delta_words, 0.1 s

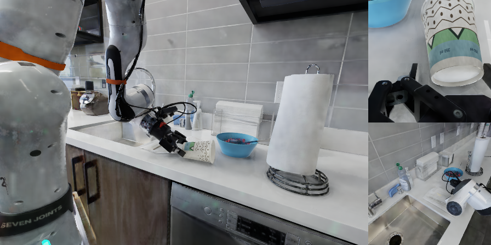R 26 263 675, 82 49 -29, -34 0 -94, 85. Camera 460, 1 21 98, 100 -3 0

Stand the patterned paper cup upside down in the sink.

R right 1 down 7 near 6 ccw 1 tipleft 1 close 18
